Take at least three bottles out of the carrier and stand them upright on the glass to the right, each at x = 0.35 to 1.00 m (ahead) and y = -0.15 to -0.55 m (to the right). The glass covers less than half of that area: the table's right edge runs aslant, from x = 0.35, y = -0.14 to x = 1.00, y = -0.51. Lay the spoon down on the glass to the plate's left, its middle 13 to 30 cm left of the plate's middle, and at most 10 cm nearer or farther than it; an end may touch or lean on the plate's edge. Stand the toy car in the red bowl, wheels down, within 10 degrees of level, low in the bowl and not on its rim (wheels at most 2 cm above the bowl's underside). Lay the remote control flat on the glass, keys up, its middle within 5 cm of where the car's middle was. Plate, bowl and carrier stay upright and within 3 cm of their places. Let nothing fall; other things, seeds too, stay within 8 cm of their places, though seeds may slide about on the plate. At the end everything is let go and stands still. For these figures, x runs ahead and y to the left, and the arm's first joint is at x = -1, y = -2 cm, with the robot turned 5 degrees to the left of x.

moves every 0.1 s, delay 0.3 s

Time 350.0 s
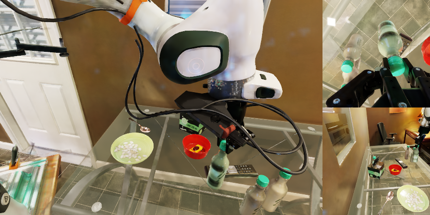C530 R545583332517598507453502588026e423478314

R517526482503500497490
R517525493502499497490
R517521500502498496490
R517517503502498496490
R516512504502498496490
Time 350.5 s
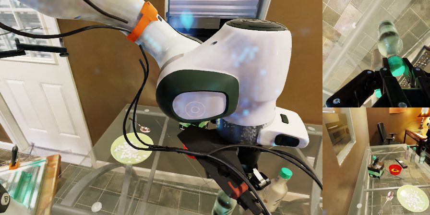C530 R546593314517598507458501591026e426479310

R515509504502499497490
R515504504502499497490
R515500504503499497490
R515499504503499497490
R515499504502498497490
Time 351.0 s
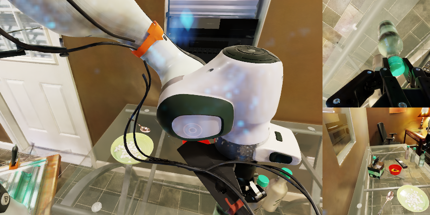C530 R546600313518598507457501590026e430481311

R515499504502498497490
R515499504502498497490
R514499503502499497490
R511499502
R508499500
